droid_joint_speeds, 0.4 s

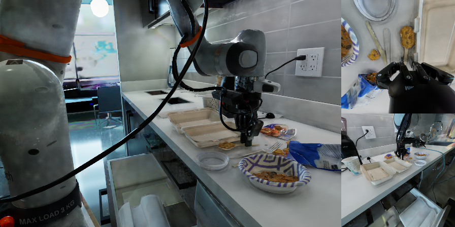R joints -7 18 2 -120 -1 139 19, 580 -42 19, 0 0 -100, 39 92 0, 22. Camera -12 -450 292, 56 79 -24, 81 -58 -4

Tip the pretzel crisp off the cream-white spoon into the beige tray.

[0.00, 0.00, 0.00, 0.00, 0.01, 0.00, -0.02, 1.00]
